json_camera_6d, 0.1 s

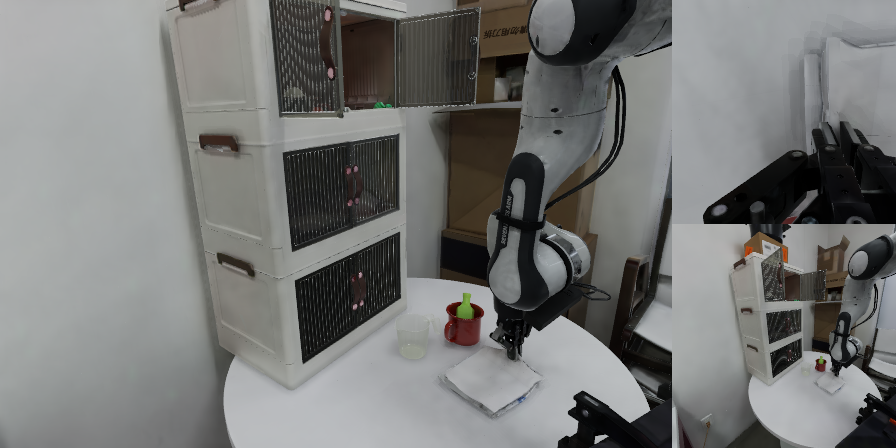R 390 282 872, 20 90 38, -83 37 -43, 9. Camera 596, -6 -96 -29
{"arm": {"position": [0.390, 0.282, 0.872], "rotation": [0.523, 0.228, -0.821, -0.827, 0.367, -0.425], "gripper": 0.009}}

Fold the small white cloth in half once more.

{"arm": {"position": [0.373, 0.242, 0.840], "rotation": [0.523, 0.218, -0.824, -0.751, 0.575, -0.324], "gripper": 0.000}}
